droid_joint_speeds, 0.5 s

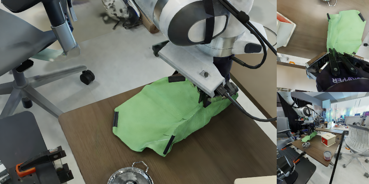R joints 13 41 -7 -94 7 136 -14, 682 96 126, 1 2 -100, -31 95 2, 9. Camera 315 -359 762, 28 62 -73, 91 -41 0

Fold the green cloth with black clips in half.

[0.69, 0.15, -0.22, 0.09, -0.53, -0.12, 0.90, 1.00]
